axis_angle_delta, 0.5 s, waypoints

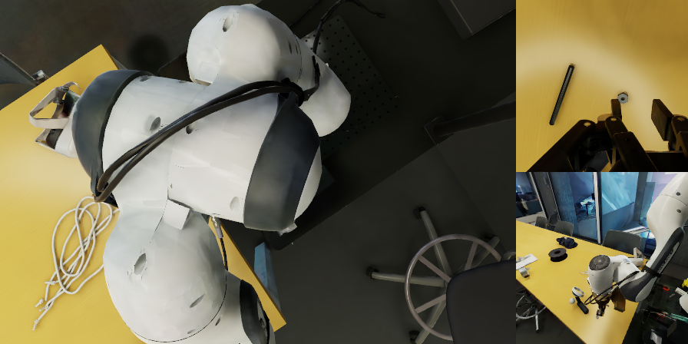R 409 359 139, 4 -7 -100, -36 93 -8, 36. Camera 129 131 997, -1 -2 -100, -85 53 0

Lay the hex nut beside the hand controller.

position: -0.2 -0.2 0.6; rotation: -0.55 -0.24 0.80 0.4; gripper: 3.6
